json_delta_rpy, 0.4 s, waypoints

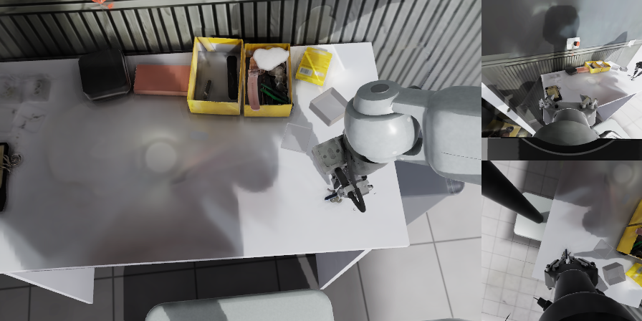R 382 -201 34, 1 0 -100, 95 33 0, 14. L 297 449 200, 75 -32 -58, -38 -93 2, 89. Camera 112 4 915, 36 -3 -93, -9 -100 0

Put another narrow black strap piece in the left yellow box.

{"right": {"position": {"x": -5.3, "y": 13.6, "z": -13.5}, "rotation": {"roll": 0.0, "pitch": 0.1, "yaw": 0.0}, "grip": 0.14}}
